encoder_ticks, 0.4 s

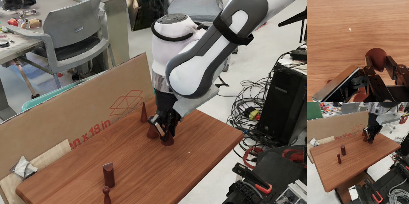R joints -35 28 29 -126 -28 149 15, 549 -39 71, 0 0 -100, -1 100 0, 28. Camera 74 507 703, 57 -58 -58, -72 -70 0
1649,2371,2379,618,1733,3741,2216,28

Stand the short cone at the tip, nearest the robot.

1617,2433,2344,678,1719,3745,2150,0
